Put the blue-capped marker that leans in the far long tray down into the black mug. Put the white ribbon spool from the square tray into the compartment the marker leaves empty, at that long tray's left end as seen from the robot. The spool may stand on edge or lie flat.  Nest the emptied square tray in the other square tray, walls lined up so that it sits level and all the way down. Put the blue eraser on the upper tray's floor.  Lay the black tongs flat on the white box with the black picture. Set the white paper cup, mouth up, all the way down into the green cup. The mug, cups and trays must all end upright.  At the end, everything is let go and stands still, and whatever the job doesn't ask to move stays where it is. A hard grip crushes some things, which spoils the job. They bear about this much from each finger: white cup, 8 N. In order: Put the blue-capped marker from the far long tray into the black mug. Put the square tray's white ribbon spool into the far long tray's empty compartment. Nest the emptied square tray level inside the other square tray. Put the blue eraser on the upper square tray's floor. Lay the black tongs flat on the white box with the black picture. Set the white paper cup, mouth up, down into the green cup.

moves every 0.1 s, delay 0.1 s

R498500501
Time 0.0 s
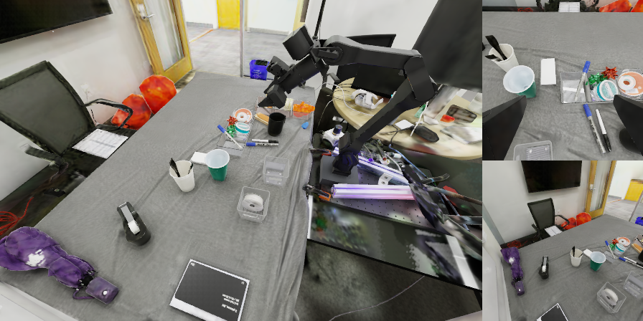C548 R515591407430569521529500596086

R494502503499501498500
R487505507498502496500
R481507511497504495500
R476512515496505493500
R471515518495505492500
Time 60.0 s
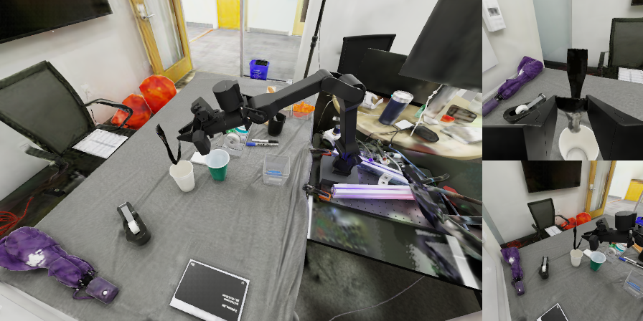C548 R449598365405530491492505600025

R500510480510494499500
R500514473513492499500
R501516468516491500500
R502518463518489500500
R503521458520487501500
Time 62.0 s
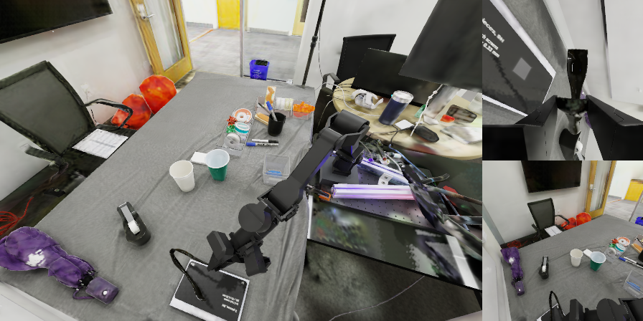C548 R480641282429550450456413477025

R520515478512488506500
R516512483509491505500
R512509488507494504500
R507505492504496503500
R503503497
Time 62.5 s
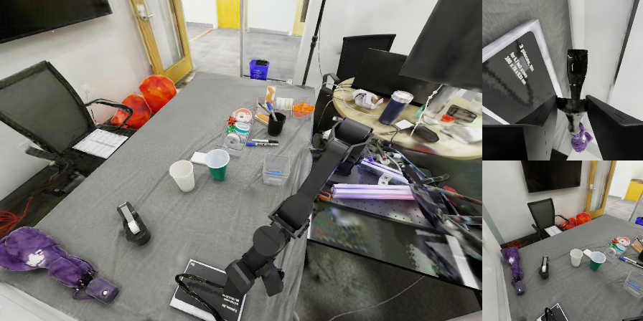C548 R489647273434552447469416456025

hold
hold
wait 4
R499506500
R499513501
R499516501
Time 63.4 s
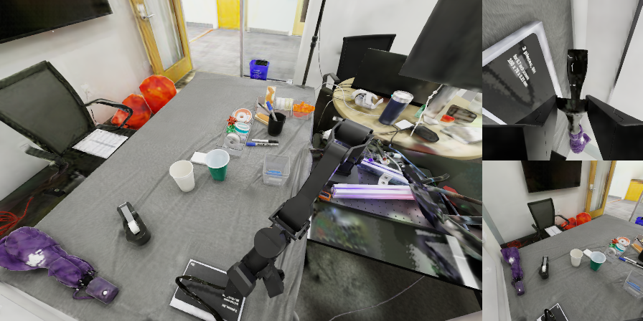C548 R489649273434552446471416455025

R500516500
R500515499
R500514499
R500509499
R500505500
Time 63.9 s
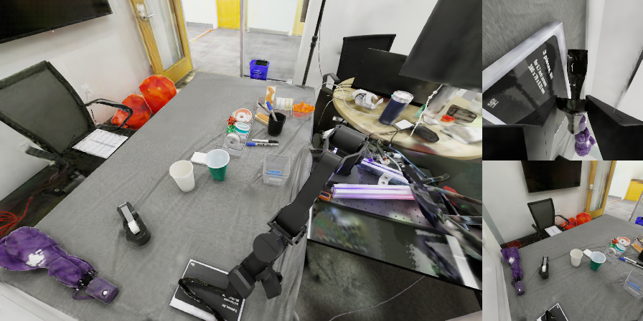C548 R489656273434552447470416454025

R500503500
R503505503503500496519
R506506504505500493519
R509501506503500495512
R510498507
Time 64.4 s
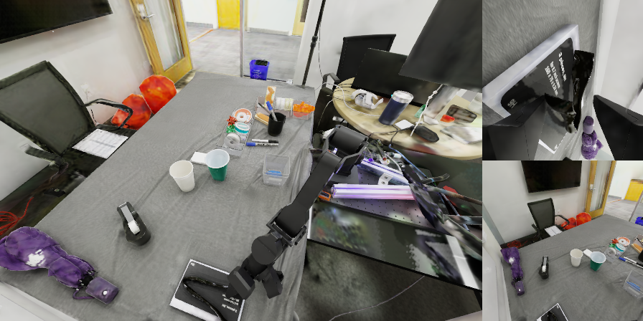C548 R490659275437558449466420450045

R510497506
R506498504
R506497504
R505496504
R506495504
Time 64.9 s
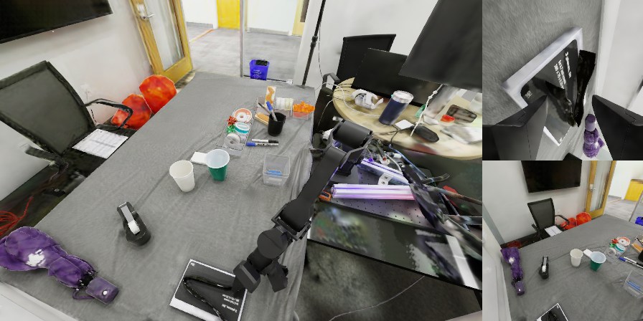C548 R494658278437559449466420451043

R505497503
R503492502
R502487500
R501485501
R501486501
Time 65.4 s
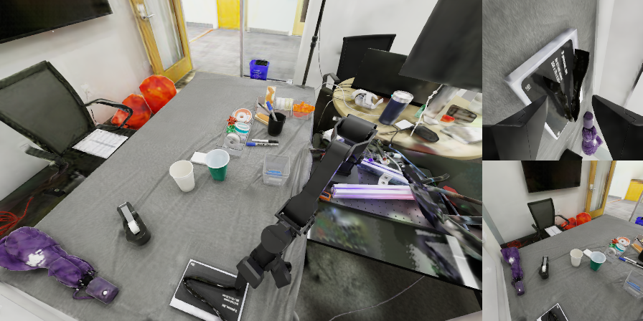C548 R496654279437559449466420451043

R501485500
R500490499
R500495499
hold
hold
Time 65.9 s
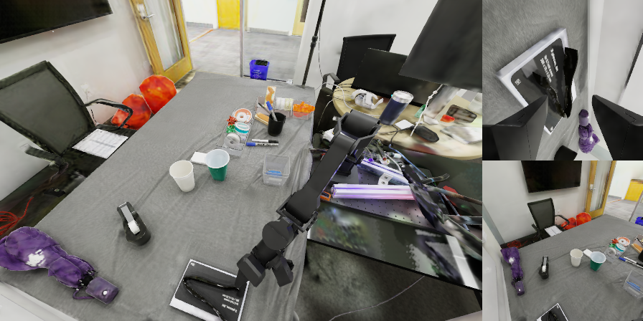C548 R496650279437558449466420451043

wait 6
R498500501500501500500
R494500504499504498500
R488499509496507496500
R482498513494510494500
R476496517491513492500
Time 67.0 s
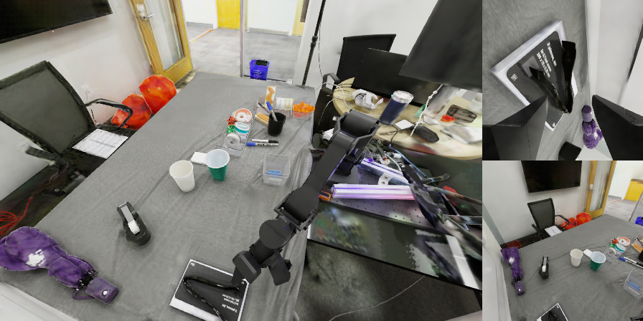C548 R493649281436559451460420456043

R472495522489516491500
R469495526488519490500
R466494531486522489500
R464493535485524489500
R463493539484525489500
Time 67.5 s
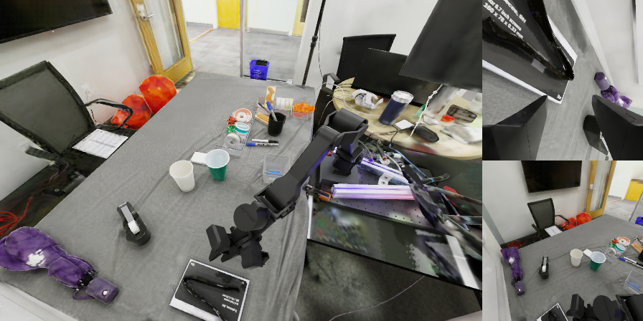C548 R478647293431561462438423489043

R464492543482526489500
R465491546481527489500
R466491548480528490500
R468490550480529491500
R470491552480528492500
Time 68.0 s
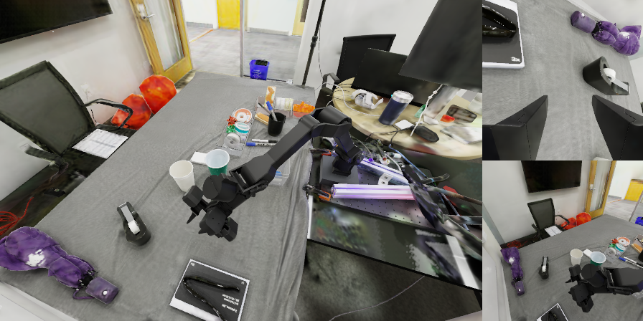C548 R460643315427565477433440543043

R474491552481528493500
R477492551481527494500
R481492549482526495500
R483492547483524496500
R487493543485522496500
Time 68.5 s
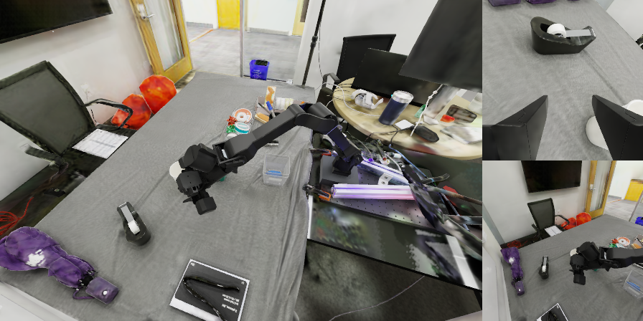C548 R447638340427568493460466585043

R489493540487519498500
R492495534489517498500
R494496526491513499500
R496496519493510499500
R498498511496506500500
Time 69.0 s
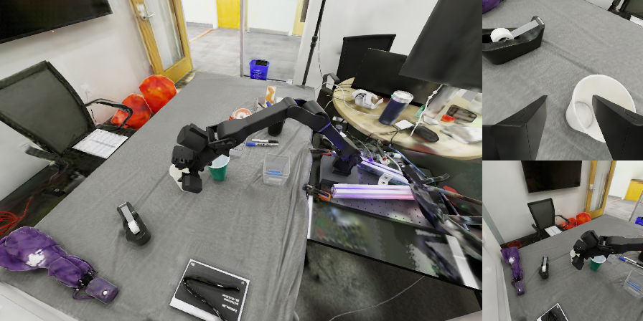C548 R443636356428570502487484598043

R499499505498502500500
R500502502
R500502500
hold
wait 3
R498506500500500500473
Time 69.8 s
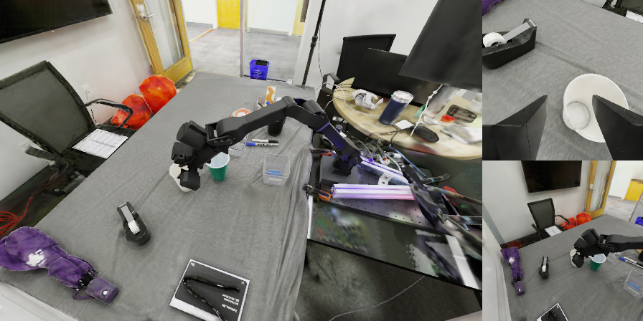C548 R442635359429570503492487599043

R497512500500500500473
R495514501500501500486
R495513500500500499508
R495511500
R496510501
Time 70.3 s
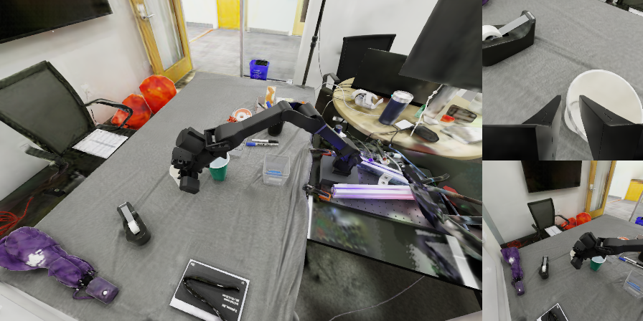C548 R441641359429570503492487599017

R497509501
R497507500
R498505500
R499501500500500501491
R499499501500501501491
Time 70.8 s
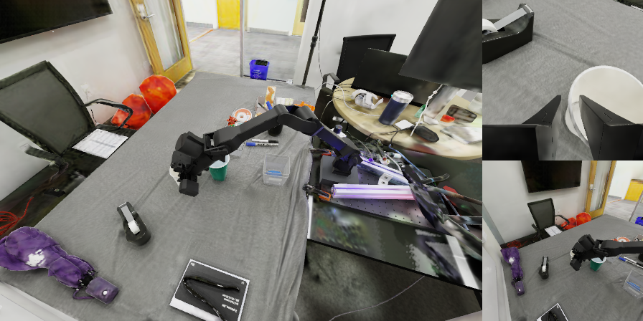C548 R439645359429570503492487599012

hold
hold
hold
R502494501
R503488501
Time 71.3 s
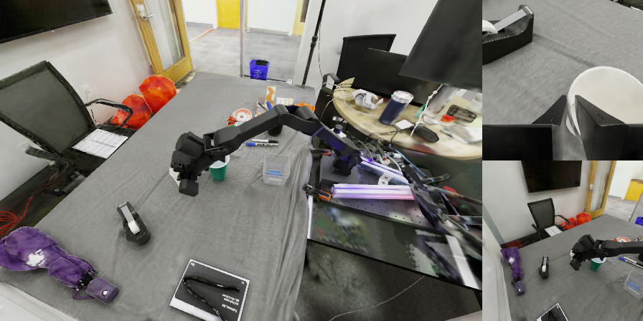C548 R439644359429570503492487599008

R504486501
R503484502
R503485502
R502490501
R501496501
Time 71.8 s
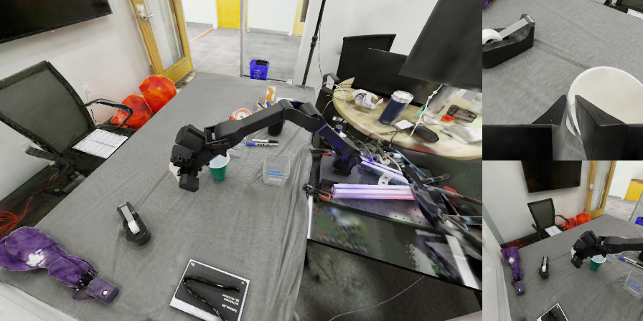C548 R441638359429570503492487599008

hold
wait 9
R499472500499500504500
R501421500498500513500
R503405500498500516500
R503441501499500510500
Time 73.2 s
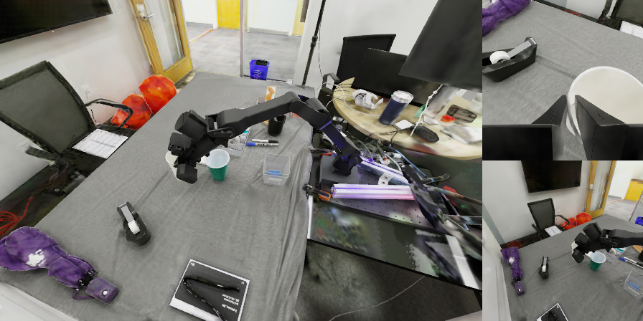C548 R441619359422563502493489599008

R502487500
R500507500
R499503500
hold
hold
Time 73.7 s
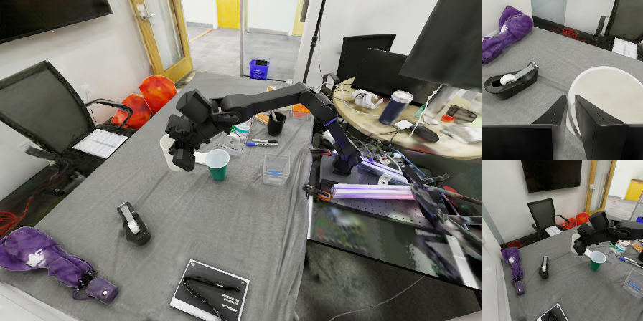C548 R441610359419559502494489599008

hold
hold
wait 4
R504500502
R514499506500501498500
R527498511500502495500
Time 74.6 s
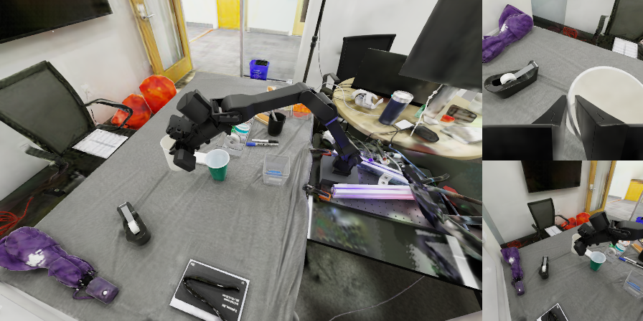C548 R442611360419559502494489599008

R538498515500503494500
R546500518500503493500
R550503517499503492500
R548504516499503492500
R540505512499502494500
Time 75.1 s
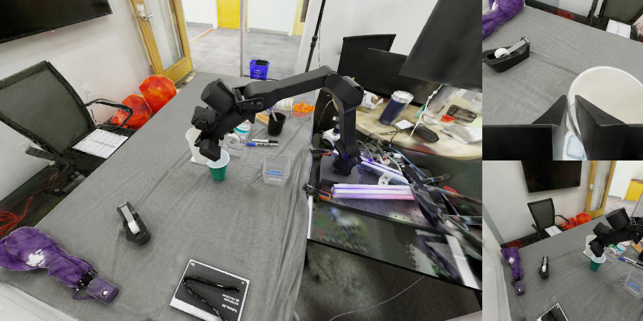C548 R462609368427568506498488599008

R526504507500501497500
R511501503
R502500500
hold
hold
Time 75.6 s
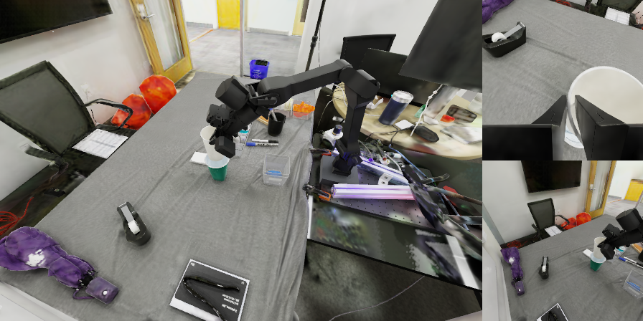C548 R471610371429571507498489599008

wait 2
R500506500
R500512500
R500515500
R499515500
R500516499
R500517500
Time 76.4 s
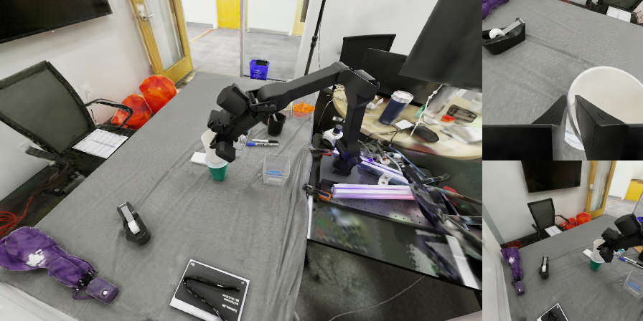C548 R471616371429570507498489599008

R500516500
R499515500
R499515500
R499515499
R500517500
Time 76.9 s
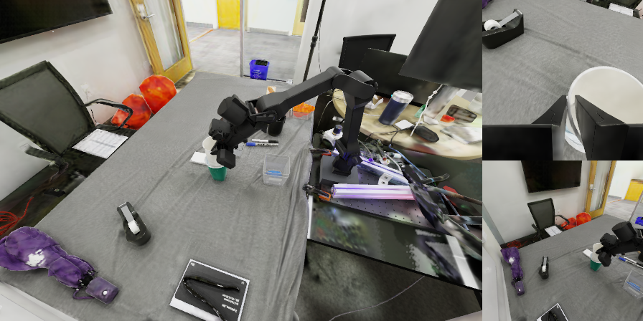C548 R471622371429570507498489599008

R500517500
R500516500
R500516500
R500516500
R500516500
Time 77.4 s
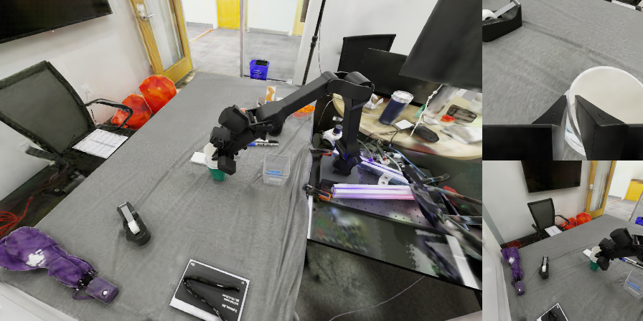C548 R471631371429570507498489599008

R500511500
R500506500
R500504500
R500504499
R500504500500500499509
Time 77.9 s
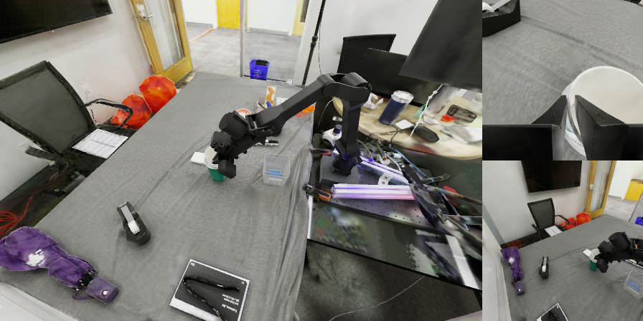C548 R471635371429570507498489599008

R500502499500500500509
R500500500500500500505
hold
hold
hold
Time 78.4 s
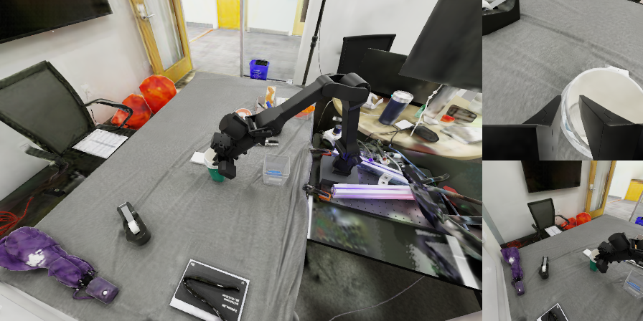C548 R471636371430571507498489599017

R502494500
R504489500
R504485500
R504486500
R505487501500500500532
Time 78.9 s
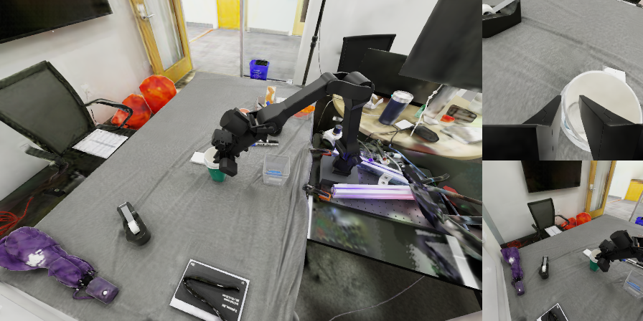C548 R472632371430571507498489599017

R506486501500500500532
R506485501500500500519
R506486500
R506486500
R506486500
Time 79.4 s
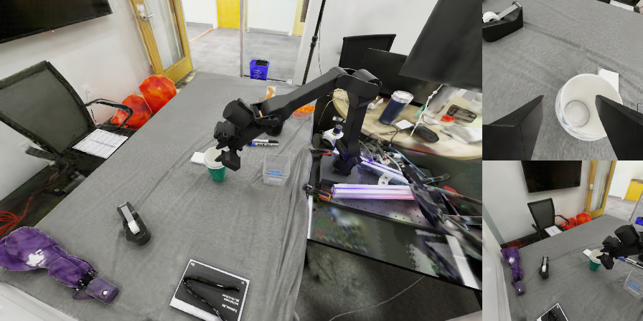C548 R475625371430571507498489599050

R506487500
R504492500
R501498501
hold
hold
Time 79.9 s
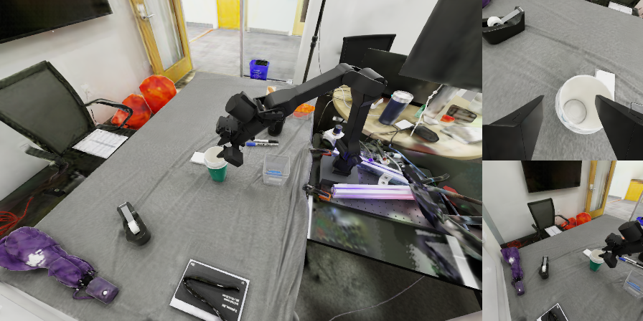C548 R477621371429571507498489599049

hold
hold
hold
hold
hold
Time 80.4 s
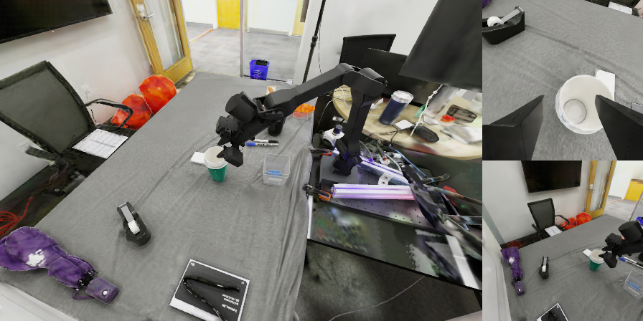C548 R477621371429571507498489599049

hold
hold
hold
hold
hold
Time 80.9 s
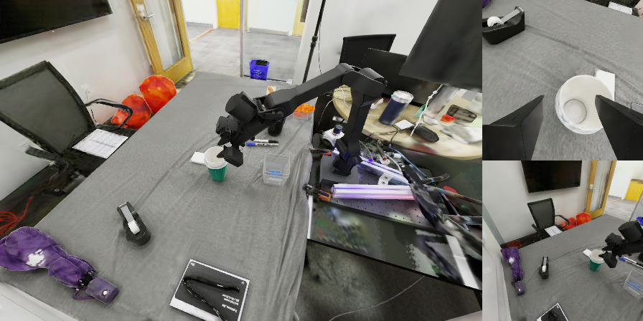C548 R477621371429571507498489599049

done
